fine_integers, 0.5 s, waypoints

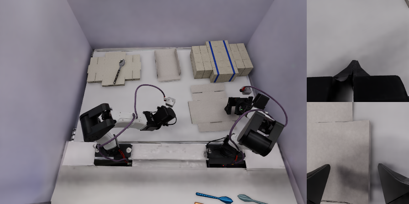R 254 -395 28, 70 13 -70, 9 -99 -9, 86. L 186 14 46, 64 -33 -69, -42 -91 4, 0. Camera -195 47 964, 46 4 -88, 1 -100 -4
25403,-39493,2760,-27903,-744,-11569,8650,18603,1387,4615,26549,-5564,11187,0

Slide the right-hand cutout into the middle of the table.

25491,-39415,2095,-28021,-561,-11538,8684,18578,1310,4695,26525,-5567,11174,0
